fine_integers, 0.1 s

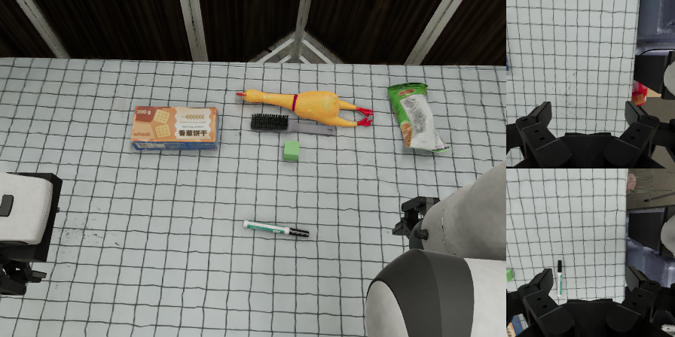R 326 -251 309, -2 2 -100, -100 1 2, 85. L 331 251 313, 1 -1 -100, -100 -4 -1, 85. Camera 241 -39 850, 37 1 -93, 5 -100 1
32585,-25117,30908,22043,-22365,-419,8493,33055,25097,31327,-22633,21764,-212,8494

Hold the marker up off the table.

32926,-24942,30348,22106,-22431,-573,4700,33413,24162,30705,-22667,21800,-304,4700
